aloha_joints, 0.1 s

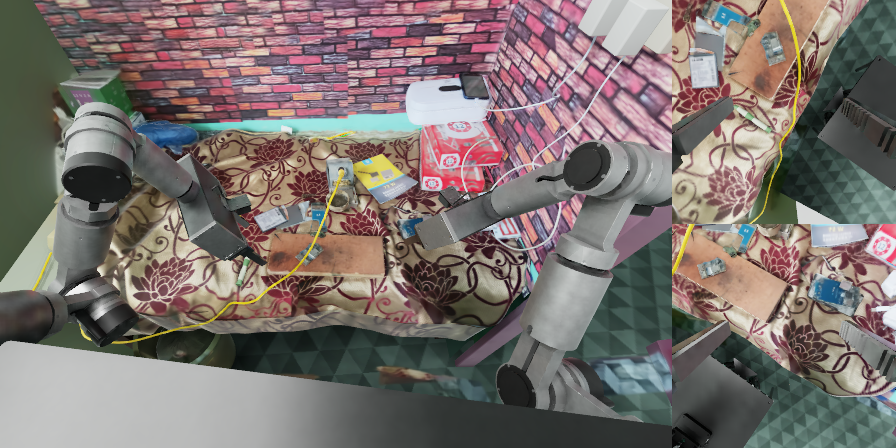R joints 139 -112 -87 -99 -7 123 -28, 522 -125 209, 39 27 -88, 56 -83 0, 92. L joints -123 -86 129 -128 -36 125 -10, 473 209 190, 20 -28 -94, -82 -57 -1, 92. Torso joints 488. Base. Head 7 52. Camera 145 7 687, 61 8 -79, 12 -99 0
[-2.141, -1.498, 2.257, -2.238, -0.628, 2.187, -0.172, 1.00, 2.420, -1.954, -1.519, -1.735, -0.117, 2.147, -0.493, 1.00, 0.488, 0.000, 0.000, 0.000, 0.119, 0.901]

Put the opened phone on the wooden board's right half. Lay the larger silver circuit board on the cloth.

[-2.141, -1.498, 2.256, -2.238, -0.628, 2.186, -0.172, 1.00, 2.420, -1.954, -1.519, -1.735, -0.117, 2.147, -0.493, 1.00, 0.488, 0.009, 0.003, -0.004, 0.119, 0.900]
